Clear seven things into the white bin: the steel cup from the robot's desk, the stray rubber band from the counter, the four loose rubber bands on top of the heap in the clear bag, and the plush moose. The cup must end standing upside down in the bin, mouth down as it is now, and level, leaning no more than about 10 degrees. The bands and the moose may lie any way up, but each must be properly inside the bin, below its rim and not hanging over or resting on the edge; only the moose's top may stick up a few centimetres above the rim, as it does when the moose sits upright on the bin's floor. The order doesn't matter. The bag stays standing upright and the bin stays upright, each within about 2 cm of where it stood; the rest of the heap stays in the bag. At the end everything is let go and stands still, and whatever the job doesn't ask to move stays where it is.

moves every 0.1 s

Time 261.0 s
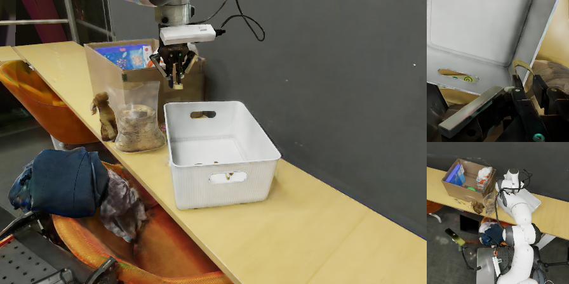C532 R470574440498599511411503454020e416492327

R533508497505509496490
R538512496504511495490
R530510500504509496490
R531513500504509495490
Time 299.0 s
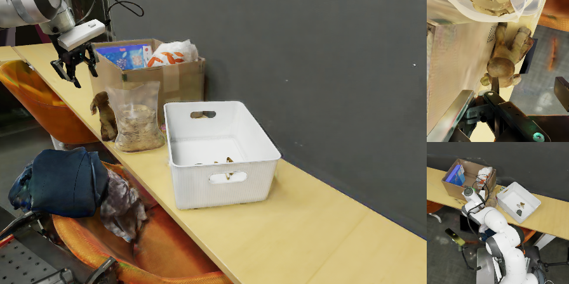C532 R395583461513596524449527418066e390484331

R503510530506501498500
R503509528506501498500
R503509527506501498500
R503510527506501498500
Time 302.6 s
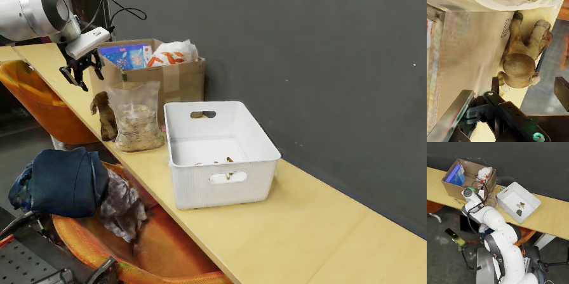C532 R397588469515595529448532421066e391491337

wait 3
R501514505
R502525508499500501500
R503530511
R504534514
R505531518
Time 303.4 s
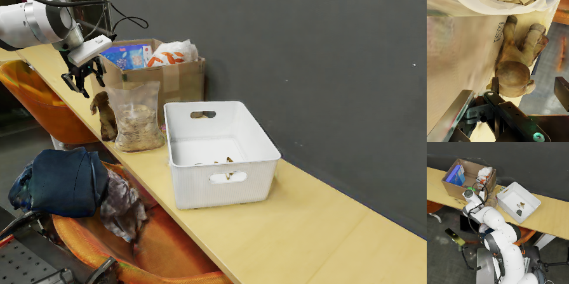C532 R397594468514595526448530420066e391493338

R505527521
R504521522
R504517522
R503515521503499499500
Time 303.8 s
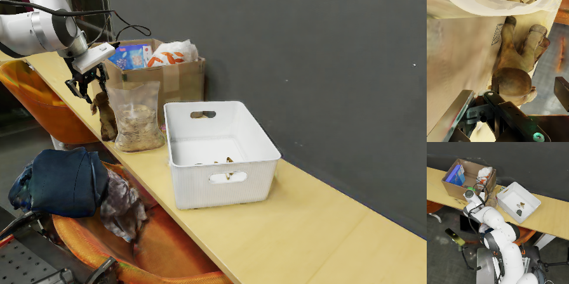C532 R398600469513596525447528420066e392497341

R503515520503499499500
R503516519503498499500
R503517518503498499500
R503518518502498499500
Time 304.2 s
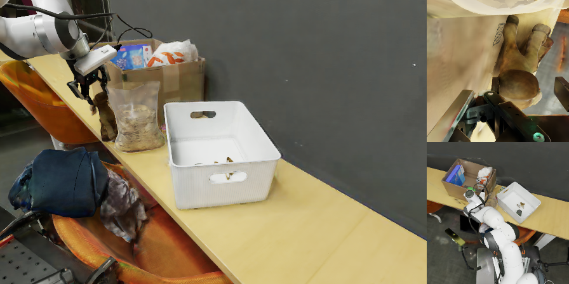C532 R398602470513596525446528420066e392499342

R502516517503498499500
R502512517503498499500
R502508517503498498500
R502506516503498498500
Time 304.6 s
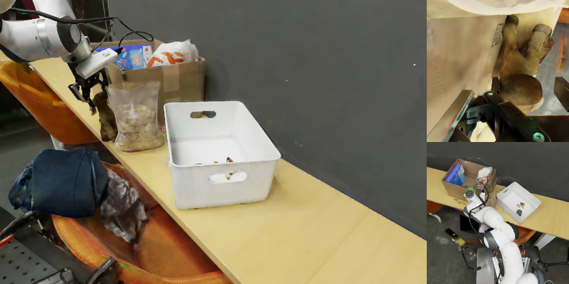C532 R398604470513596524446528420066e392501343

R502506516503498498500
R501506515503498498500
R501506514503498499500
R500505510
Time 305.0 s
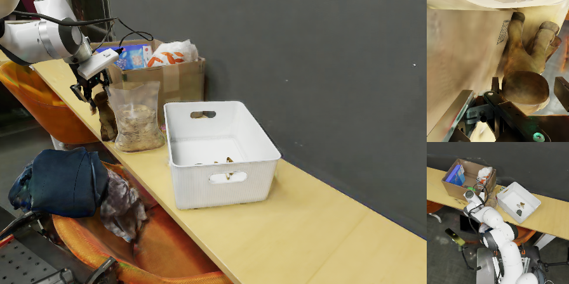C532 R399605473513596526447529420066e392503344

R501503506
R501500503
R501498500
R500497499
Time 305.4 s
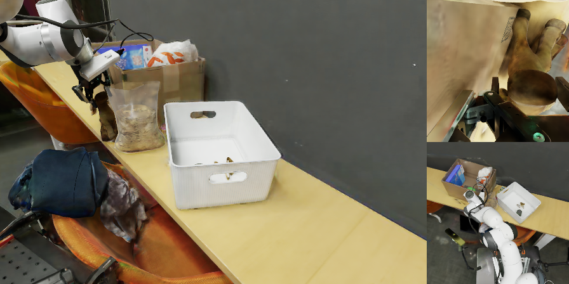C532 R399606475514595528448531420066e392505345

R500498498
R499499497
R499499497
R499499497
R499499497
R499499497
R499499497
R500499497
R500499497
R500499497
R500499497
R500499497
R500499497
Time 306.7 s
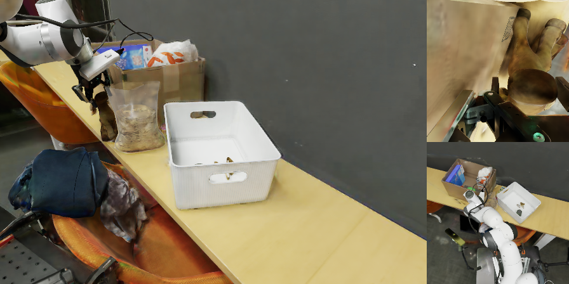C532 R399606475514595528448531420066e392504345

R500499498
hold
R500500499500500500460
R501501499500500500460
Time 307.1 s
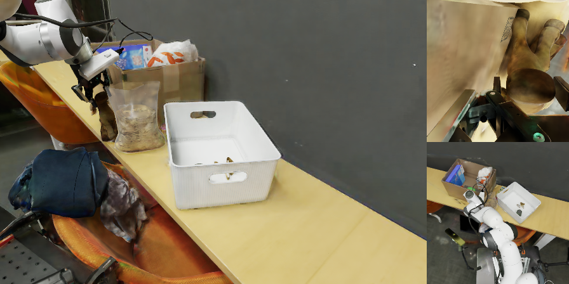C532 R399605474514595528448531420057e392504345

R501501500500500500460
R501500500500500500460
R501500500500500500460
R501501500500500500460
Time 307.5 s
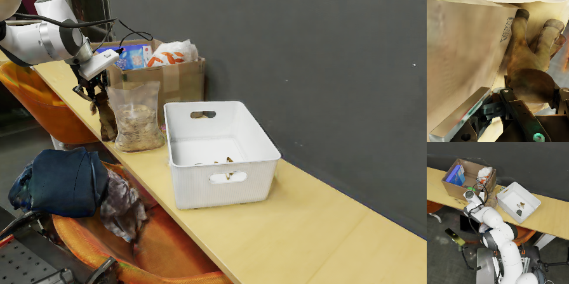C532 R399605474514595528448531420040e392504344

R501501500500500500460
R500501500500500500461
R500501500500500500461
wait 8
R495481500
R491463499
R488445498
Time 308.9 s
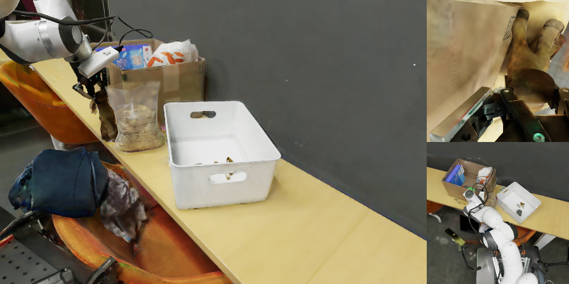C532 R398602475514595529448532420039e391502344

R485433495
R485425493
R486424491
R487423491497501501490
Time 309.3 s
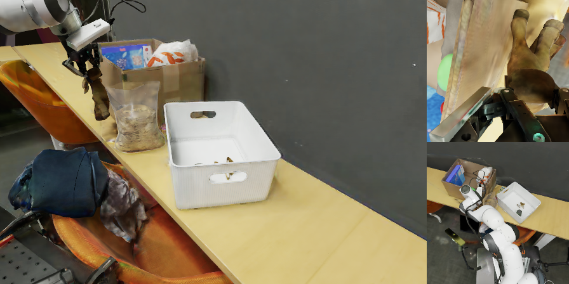C532 R396584475515594530449533421039e390495340

R489423493497500502490
R490422495498500502490
R490422498
R491422499498499502490
